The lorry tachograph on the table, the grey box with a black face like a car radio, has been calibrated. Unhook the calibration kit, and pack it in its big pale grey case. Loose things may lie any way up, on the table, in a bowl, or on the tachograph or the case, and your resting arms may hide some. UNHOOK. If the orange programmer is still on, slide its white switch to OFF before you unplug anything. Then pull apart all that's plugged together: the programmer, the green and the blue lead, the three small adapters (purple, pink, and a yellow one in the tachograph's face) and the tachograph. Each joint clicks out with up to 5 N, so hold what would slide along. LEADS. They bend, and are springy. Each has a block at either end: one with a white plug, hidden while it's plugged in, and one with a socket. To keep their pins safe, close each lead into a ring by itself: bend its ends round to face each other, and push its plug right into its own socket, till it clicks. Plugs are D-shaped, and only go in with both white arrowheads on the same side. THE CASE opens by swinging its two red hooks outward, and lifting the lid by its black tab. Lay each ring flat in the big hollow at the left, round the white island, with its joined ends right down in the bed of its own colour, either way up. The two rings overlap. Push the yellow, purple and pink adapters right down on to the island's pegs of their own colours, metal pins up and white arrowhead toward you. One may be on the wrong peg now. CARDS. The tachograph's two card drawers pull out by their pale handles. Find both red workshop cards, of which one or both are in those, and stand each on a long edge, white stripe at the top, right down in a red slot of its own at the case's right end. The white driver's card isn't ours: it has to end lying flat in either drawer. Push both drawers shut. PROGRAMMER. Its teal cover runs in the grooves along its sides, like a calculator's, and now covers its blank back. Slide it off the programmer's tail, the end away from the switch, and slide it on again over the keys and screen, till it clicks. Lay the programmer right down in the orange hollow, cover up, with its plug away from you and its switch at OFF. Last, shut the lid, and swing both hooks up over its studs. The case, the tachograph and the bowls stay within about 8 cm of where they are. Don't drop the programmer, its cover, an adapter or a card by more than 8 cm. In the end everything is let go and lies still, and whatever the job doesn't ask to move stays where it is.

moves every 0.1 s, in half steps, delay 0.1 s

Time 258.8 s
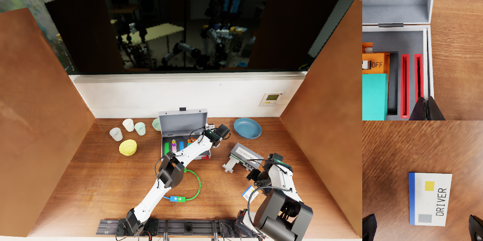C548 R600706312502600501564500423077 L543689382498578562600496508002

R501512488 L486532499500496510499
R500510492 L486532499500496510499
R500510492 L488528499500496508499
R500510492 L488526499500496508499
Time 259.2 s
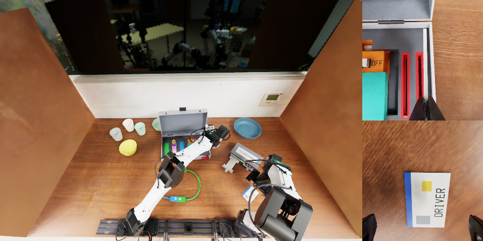C548 R600707311501600500563499423077 L542691382497579562600497508002

R500508494 L490522500500496508499
R500504496 L494516502500496506499
L496514500
L498506500
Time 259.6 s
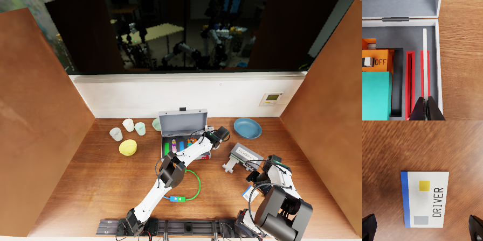C548 R600708310501600498563498423077 L541694382494579561600500510002

L502494500
L502490500
L504490502
L504490502
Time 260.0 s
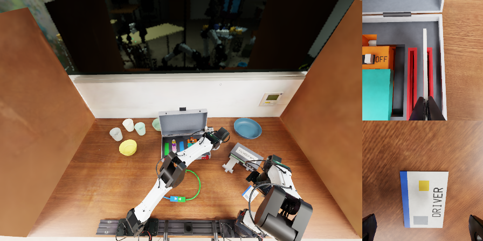C548 R600708310501600498563498422077 L541695382492579561599502510002

L504488504
L504492502
L502494502
hold
